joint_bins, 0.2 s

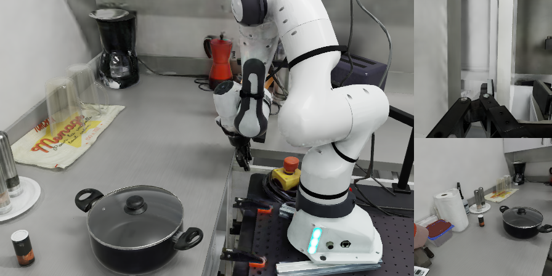R joints -54 40 -10 -127 -57 166 -2, 210 -458 -23, -25 -22 -94, 1 97 -23, 51. Camera 112 862 834, 16 -85 -50, -98 -18 0

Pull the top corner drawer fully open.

129 135 127 133 128 130 130 145
